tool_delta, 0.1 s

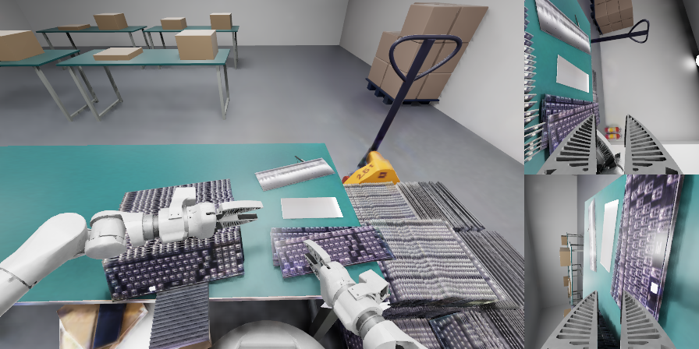R 140 589 325, -28 42 86, 12 91 -40, 39. L -20 463 371, 91 22 34, 26 -96 -8, 49. Base. Camera 675, 0 66 75, 100 0 0

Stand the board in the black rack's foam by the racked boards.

R492515475506500500501 L500500500500500500502 B500500500
